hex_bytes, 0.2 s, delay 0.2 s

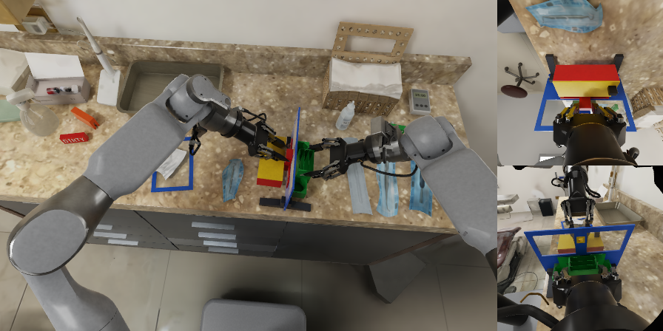R 151 734 359, -77 63 10, 13 0 99, 66. L 98 697 366, 76 64 -10, 13 1 99, 28. Camera 821, 0 90 43, 100 0 0

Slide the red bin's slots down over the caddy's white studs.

8187F17F98167EA7EC1847FF7F281A81982181185B
